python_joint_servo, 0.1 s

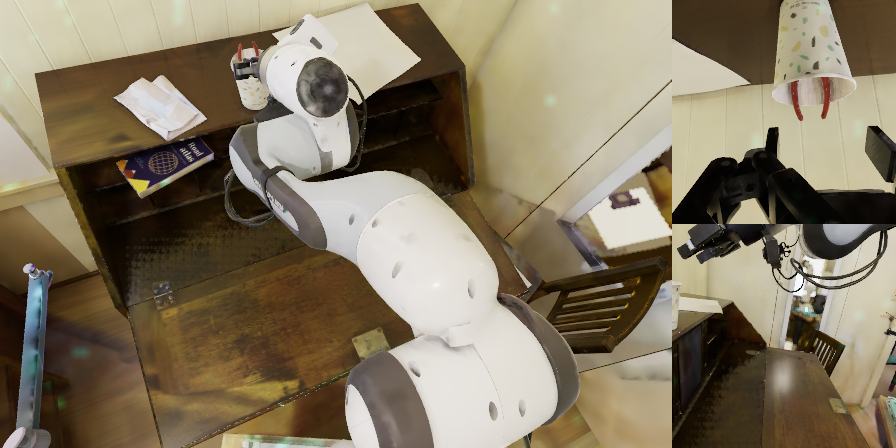R joints -20 6 42 -111 -9 171 8, 713 278 421, 75 31 -59, -37 93 3, 66. Camera 58 185 1017, 47 -9 -88, 5 -99 13
arm.servo_j([-0.348, 0.108, 0.725, -1.943, -0.165, 2.992, 0.143])
arm.gripper.move(0.066)

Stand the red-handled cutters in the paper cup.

arm.servo_j([-0.373, 0.068, 0.748, -1.977, -0.120, 2.959, 0.093])
arm.gripper.move(0.065)
